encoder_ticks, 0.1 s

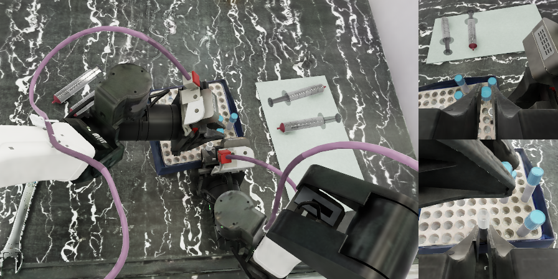R joints 55 115 19 84 42 10, 295 -76 39, 97 20 -16, 20 -98 -2, 10. L joints -40 108 51 44 40 15, 303 -85 124, 15 -97 -17, -98 -14 -10, 14. Camera 23 15 703, 41 -13 -90, 1 -99 14
2675,3362,2262,3006,2531,2161,10,1588,3279,2629,2546,2505,2216,14

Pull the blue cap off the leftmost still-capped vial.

2678,3373,2254,2944,2516,2162,0,1589,3245,2653,2633,2519,2217,0
